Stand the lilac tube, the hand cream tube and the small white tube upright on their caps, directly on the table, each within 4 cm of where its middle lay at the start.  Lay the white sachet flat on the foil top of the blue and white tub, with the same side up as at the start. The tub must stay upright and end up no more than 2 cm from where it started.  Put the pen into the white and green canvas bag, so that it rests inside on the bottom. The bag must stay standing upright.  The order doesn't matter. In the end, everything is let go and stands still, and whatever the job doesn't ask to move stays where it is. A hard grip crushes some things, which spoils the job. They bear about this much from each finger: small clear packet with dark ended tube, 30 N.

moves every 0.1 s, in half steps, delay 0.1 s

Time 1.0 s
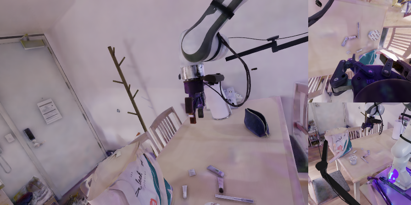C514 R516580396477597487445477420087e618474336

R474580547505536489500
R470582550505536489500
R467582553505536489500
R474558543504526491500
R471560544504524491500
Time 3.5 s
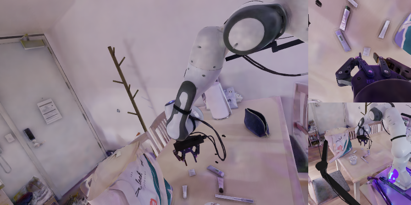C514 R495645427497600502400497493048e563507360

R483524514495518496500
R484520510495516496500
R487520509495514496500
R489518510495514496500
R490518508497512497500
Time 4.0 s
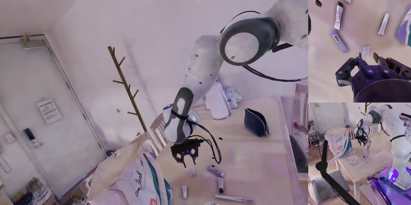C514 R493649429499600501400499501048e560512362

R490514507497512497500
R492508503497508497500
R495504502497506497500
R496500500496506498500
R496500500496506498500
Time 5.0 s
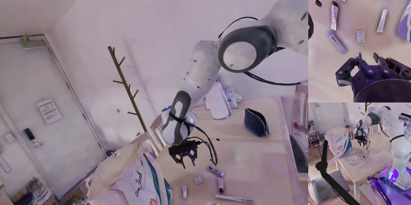C514 R491651430500600500400500506048e558515362

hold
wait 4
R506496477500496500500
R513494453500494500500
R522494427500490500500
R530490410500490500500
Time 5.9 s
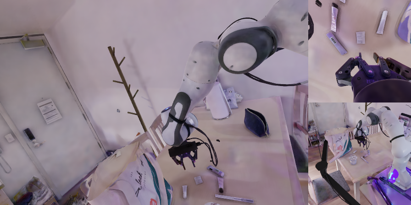C514 R492652427501600499400501505048e557515360

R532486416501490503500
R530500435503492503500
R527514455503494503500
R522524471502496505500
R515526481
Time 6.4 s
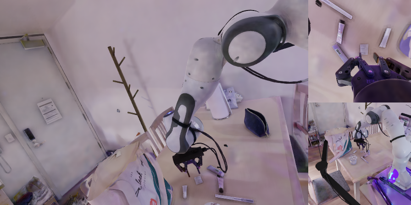C514 R495654416502600500400502501048e557512356

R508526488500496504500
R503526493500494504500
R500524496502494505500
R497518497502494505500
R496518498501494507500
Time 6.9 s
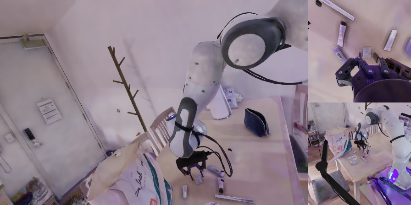C514 R497658415503600500400503502048e557513356

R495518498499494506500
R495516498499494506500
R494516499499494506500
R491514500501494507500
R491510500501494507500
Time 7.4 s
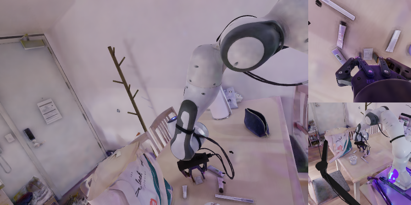C514 R497661415503600500400503502048e556514356

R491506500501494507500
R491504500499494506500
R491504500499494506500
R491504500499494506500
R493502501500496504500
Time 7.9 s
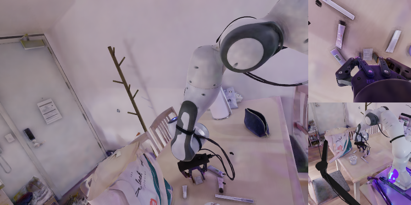C514 R496661415501600500400501501048e556515357

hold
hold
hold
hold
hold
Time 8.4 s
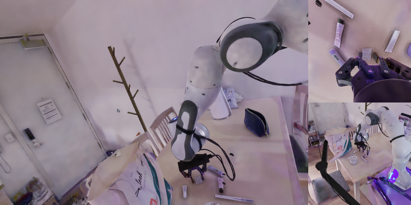C514 R496662415500600500400500500048e556515358

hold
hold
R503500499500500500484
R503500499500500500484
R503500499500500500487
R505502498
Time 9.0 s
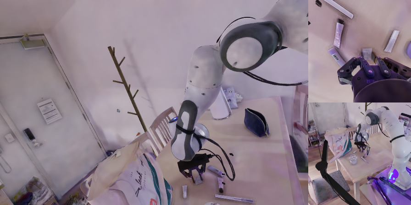C514 R496661415500600500400500500033e556514358

R505502498
R505502498
R505502498
R505502498
R505504498
R505502498
R505502498
R505476489
R505448480
R504420447
R506396415
R512398396
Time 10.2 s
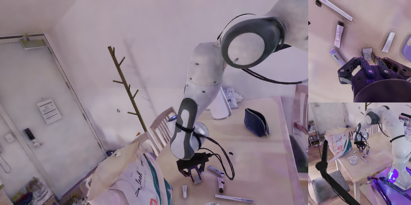C514 R494656411498600500400498498033e558511355

R518410387
R526424391499504493500
R530444424499504493500
R532450429501504494500
R532452429501504494500
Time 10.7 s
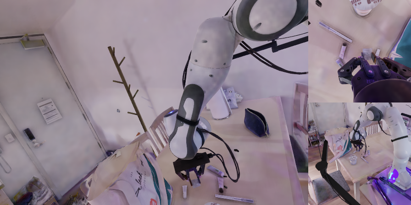C514 R493645393497600499400497498033e563500344

R528450420503504493500
R523456436502504495500
R521456430502504495500
R522456427502504495500
R521454420502504495500
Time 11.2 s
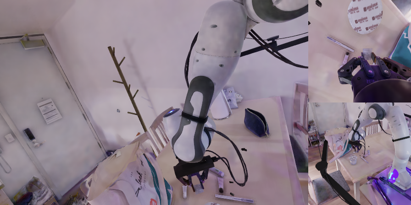C514 R493640380498600499400498498033e567494338

R521460435502504495500
R521464430
R522468427
R522470422
R519472438
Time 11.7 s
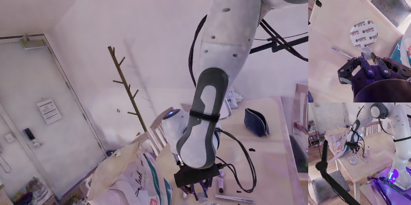C514 R494637365499600498400499499033e571491333

R518478447
R517484457
R517490462
R515492467
R513490477
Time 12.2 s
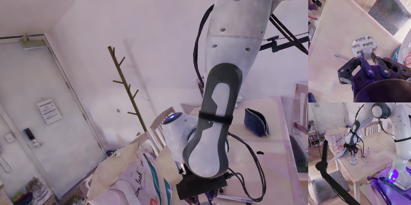C514 R495637355500600498400500499033e573489329

R509494484
R509496491
R508500493
R506504492
R505508489
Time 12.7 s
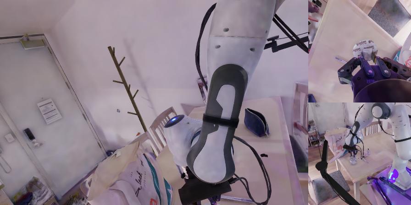C514 R496638352500600498400500499033e572490328

R504510491
R502512495
R502508496
R501504498
hold
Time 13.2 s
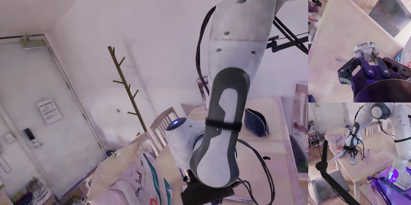C514 R496640352501600499400501498033e572490328

hold
R499496497
hold
hold
hold
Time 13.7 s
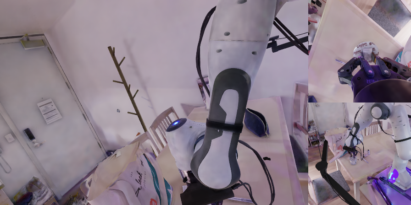C514 R496640351500600500400500500033e572490328

hold
hold
hold
hold
hold
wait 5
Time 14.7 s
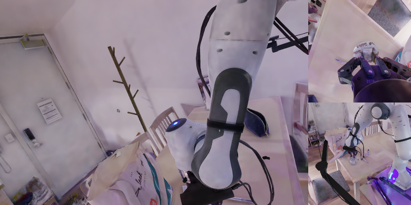C514 R496640351500600500400500500033e572490328

hold
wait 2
R503502499500500500517
R503500499500500500517
R501500498500498500515
R500500500500498500506
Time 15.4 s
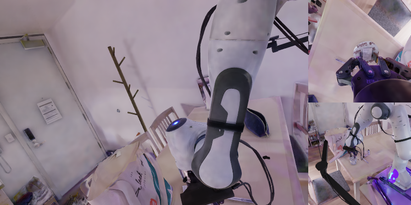C514 R496640351500600500400500500050e572490328

hold
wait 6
R503478508497500501500
R507456519496502500500
R520454542491506500500
R533460563485508500500
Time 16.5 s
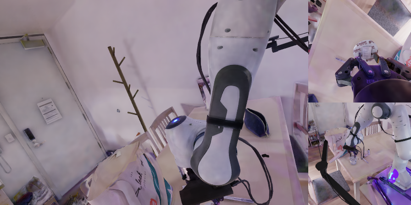C514 R496636354500600500400500501050e574489329

R539474568480510500500
R542492572478512501500
R541506569475512502500
R535516562473512501500
R532524561471514502500
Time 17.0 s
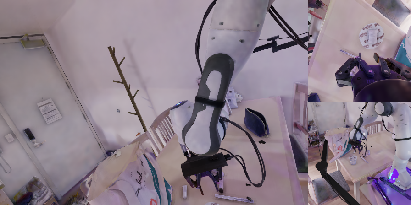C514 R505634370499599490400500507050e577487337

R527532561470516504500
R520538562470516504500
R517546565467516505489
R512552565464518506489
R506552560466518507491
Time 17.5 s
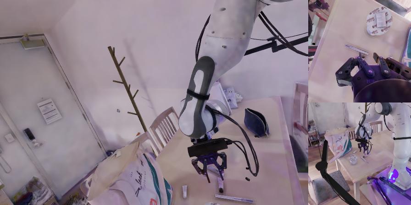C514 R515638383496596473401501516039e577489347

R503550561467520509500
R498546556469520510500
R495540550472518509500
R487534538476516509500
R483528532479514508500
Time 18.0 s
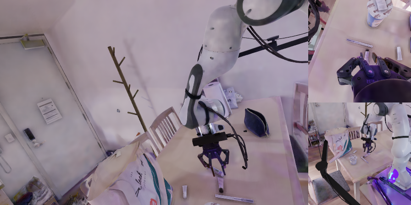C514 R521644395490591459403501526039e574495357

R480526524481512507500
R479524521483512508500
R478522519485512509500
R479520517485510509500
R480520515486510507500
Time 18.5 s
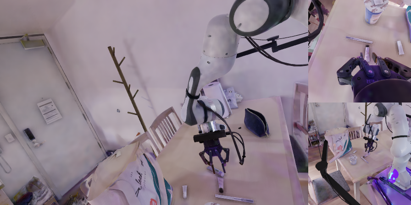C514 R522646399486588454405501531039e573498363

R482518516486510507500
R482518516488510508500
R479518512488508508500
R477516507490508507500
R475514502493506506500
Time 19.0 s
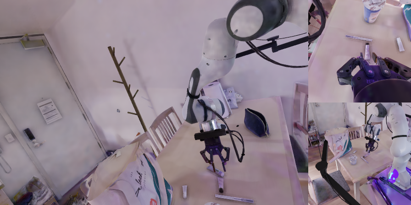C514 R523647402484586451406501534039e573500366

R474514499493506506500
R474512499493504506500
R476512500493506506500
R481512502494504504500
R488510501
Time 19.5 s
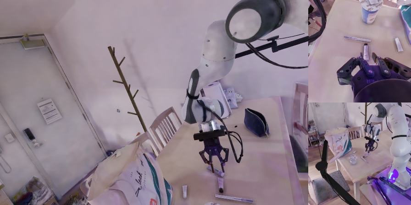C514 R521648402481584450406500535039e572502367

R495506502
hold
hold
R501496498
R501496498
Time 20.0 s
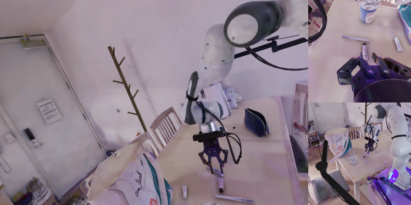C514 R520649402481584449407500536039e572503368

R501496498
R501496498
R501496498
R501496498
R501496498
R501496498
R501496498
R501496498
R501498498
R503498497
R503500497
R503500497
R503500497
R498510479489500504500
R493520462479498508500
R489532456473498512500
R489544462475500511500
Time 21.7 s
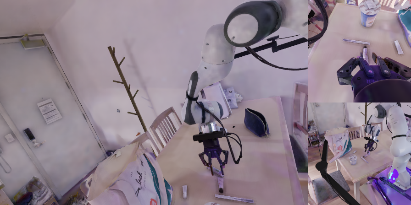C514 R519648397479579442406501535039e572504369

R487548474478500510500
R486540492486500507500
R483536499490500507500
R483534503493500506500
R483532503494500504500
